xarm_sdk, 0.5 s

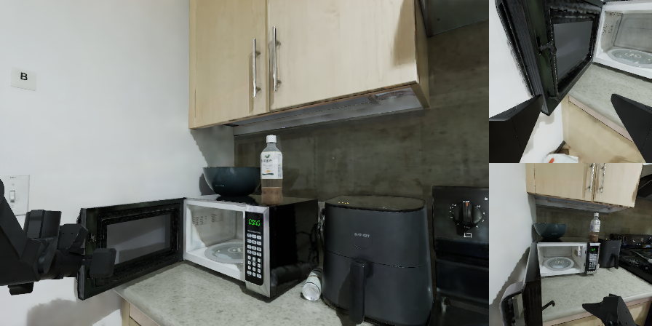R 383 319 151, 87 39 -29, 41 -91 2, 86. Camera -20 -318 376, 90 44 5, 44 -90 0
arm.set_servo_cartesian([382.8, 319.4, 150.7, 176.5, -73.1, 27.9])
arm.set_gripper_position(848)

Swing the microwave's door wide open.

finish()
